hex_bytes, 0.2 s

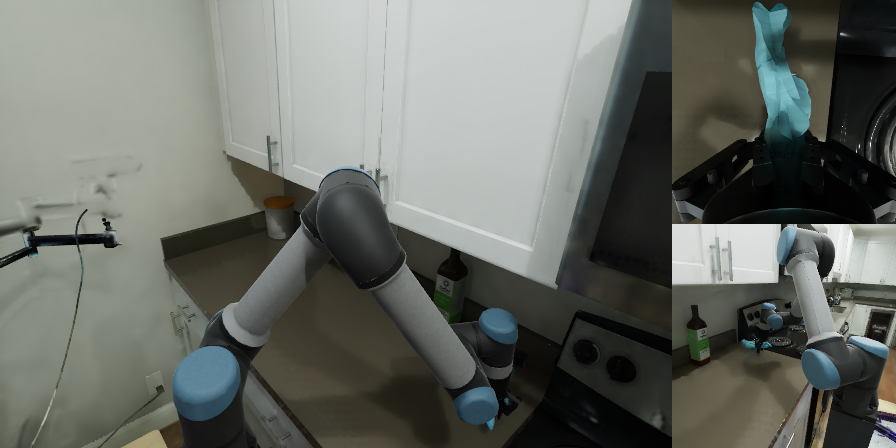R 379 797 694, 12 98 12, 70 0 -72, 38. Camera 828, 0 40 92, 100 0 0

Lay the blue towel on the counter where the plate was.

80080080680080080014D
